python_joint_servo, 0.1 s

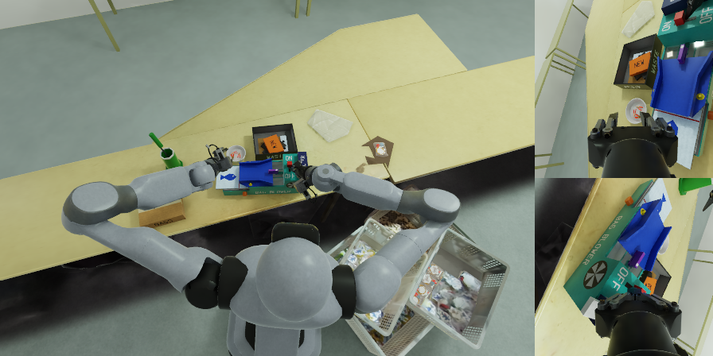R joints 27 45 -71 113 -8 -26 -41, 538 -19 152, 56 40 -73, 48 55 68, 0. L joints 96 35 -44 -120 -66 22 -11, 553 250 211, 72 -17 -67, -67 -39 -63, 45. Camera -95 41 1249, 46 3 -89, 6 -100 0
right.servo_j([0.470, 0.779, -1.237, 1.969, -0.145, -0.459, -0.713])
right.gripper.move(0.000)
left.servo_j([1.668, 0.604, -0.772, -2.101, -1.150, 0.383, -0.200])
left.gripper.move(0.045)

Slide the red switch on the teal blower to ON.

right.servo_j([0.473, 0.787, -1.230, 1.952, -0.146, -0.457, -0.706])
left.gripper.move(0.046)
